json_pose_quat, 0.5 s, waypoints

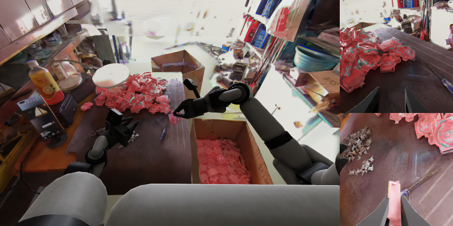R 483 29 489, 22 77 -60, 61 -59 -53, 11. L 453 199 472, 83 -54 -16, -56 -82 -13, 27. Base. Camera 62 57 928, 69 0 -72, 1 -100 1
{"right": {"position": [0.483, 0.029, 0.489], "rotation": [0.380, -0.858, -0.248, -0.240], "gripper": 0.011}, "left": {"position": [0.453, 0.199, 0.472], "rotation": [0.143, 0.713, -0.266, 0.633], "gripper": 0.027}, "base": [0.000, 0.000, 0.000]}

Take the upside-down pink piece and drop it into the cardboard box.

{"right": {"position": [0.503, -0.108, 0.462], "rotation": [0.229, -0.911, -0.209, -0.270], "gripper": 0.000}, "left": {"position": [0.486, 0.309, 0.467], "rotation": [0.073, 0.839, -0.113, 0.527], "gripper": 0.028}}
